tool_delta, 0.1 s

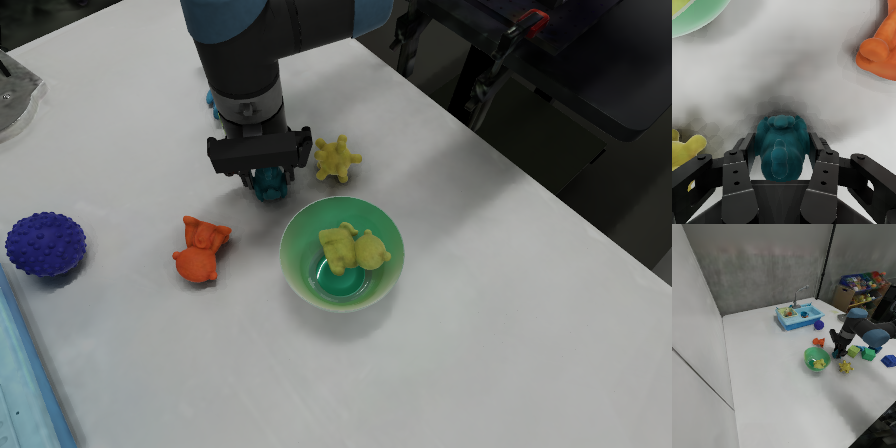R -93 498 331, 0 100 0, -99 0 -15, 46. Camera 533, 1 89 45, 100 -1 0

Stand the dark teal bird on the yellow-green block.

R500500497500500500460
